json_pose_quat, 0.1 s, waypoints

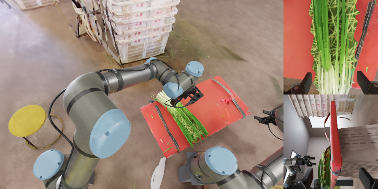R 339 -854 -16, 40 92 0, 0 0 -100, 88. L 350 -259 147, 0 0 -100, -58 81 0, 88. Camera -118 -1 970, 54 -3 -84, -2 -100 3
{"right": {"position": [0.339, -0.854, -0.016], "rotation": [0.691, -0.694, 0.143, -0.146], "gripper": 0.088}, "left": {"position": [0.350, -0.259, 0.147], "rotation": [0.000, 0.304, -0.953, 0.002], "gripper": 0.088}}

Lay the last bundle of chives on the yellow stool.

{"right": {"rotation": [0.691, -0.694, 0.143, -0.147]}, "left": {"position": [0.348, -0.260, 0.137], "rotation": [-0.001, 0.304, -0.953, 0.002]}}
